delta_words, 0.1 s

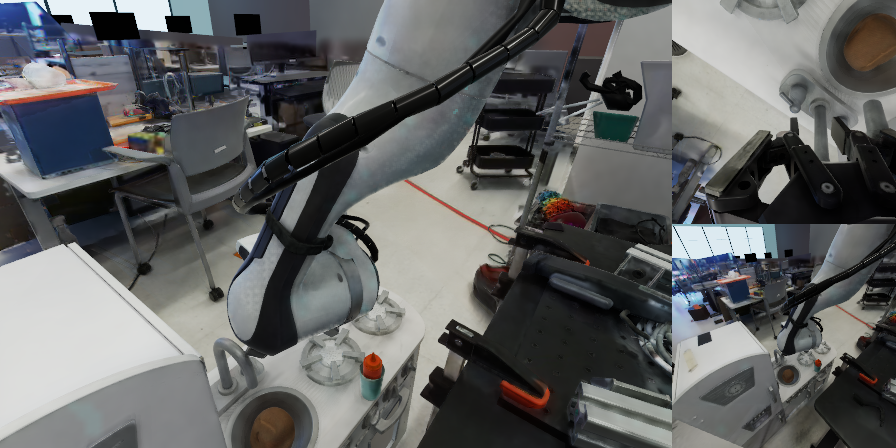R -145 499 453, -36 92 15, -2 15 -99, 38. Camera 631, 0 49 87, 100 0 0

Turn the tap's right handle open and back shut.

R right 14 down 22 near 2 tipaway 9 ccw 16 tipright 7 open 18
